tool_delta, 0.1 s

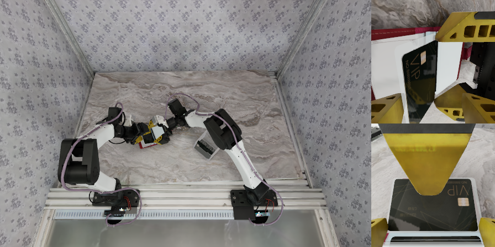R -162 926 473, -87 35 -36, -38 1 93, 85. L -198 900 455, 62 74 26, 67 -68 31, 50. Camera 955, 0 87 50, 100 0 0

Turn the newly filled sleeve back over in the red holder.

R502500502501500499497 L503499505499501502501
